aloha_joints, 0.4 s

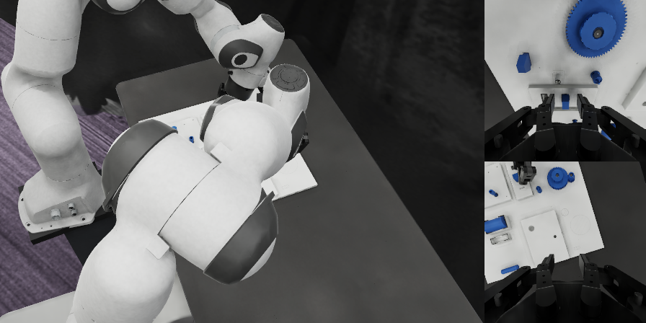R joints -34 21 65 -133 -22 150 -69, 459 62 160, 7 19 -98, 94 -34 0, 40. L joints 8 23 -1 -129 6 126 -40, 419 311 41, -43 2 -90, -4 -100 0, 36. Camera 86 -585 1140, 24 54 -80, 91 -41 0
[0.135, 0.394, -0.025, -2.250, 0.097, 2.200, -0.701, 0.42, -0.599, 0.360, 1.142, -2.329, -0.376, 2.614, -1.207, 0.47]

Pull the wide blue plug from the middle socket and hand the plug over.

[0.135, 0.397, -0.025, -2.246, 0.097, 2.200, -0.701, 0.38, -0.599, 0.360, 1.142, -2.328, -0.376, 2.614, -1.207, 0.47]
